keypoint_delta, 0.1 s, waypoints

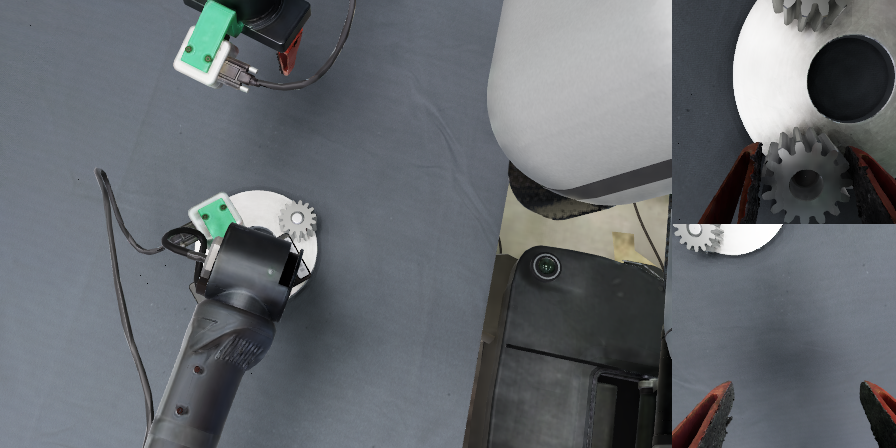R -78 661 411, -1 100 -4, -87 0 49, 64. L -92 798 202, -13 97 22, 86 0 50, 42. Camera 831, 0 95 32, 100 0 0

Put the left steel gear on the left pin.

R500500500504500499495500502 L501504501488499494509499506
